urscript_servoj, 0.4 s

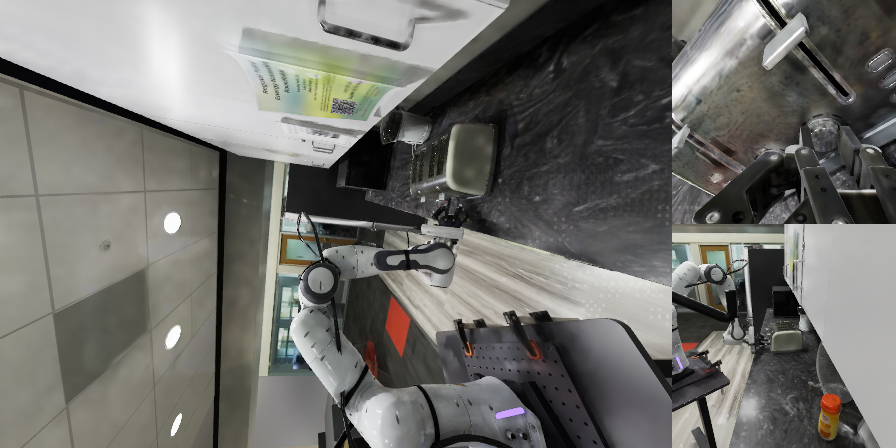R joints 1 45 0 -128 -158 112 41, 636 -81 56, 90 -35 -25, -42 -60 -69, 27. Camera 132 -601 631, 54 83 -15, 1 -18 -98
servoj([0.0101, 0.7803, -0.0043, -2.2304, -2.7584, 1.9523, 0.7191])
rq_move(177)

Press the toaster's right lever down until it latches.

servoj([0.0549, 0.7724, -0.0354, -2.2536, -2.7435, 1.9401, 0.7187])
rq_move(111)
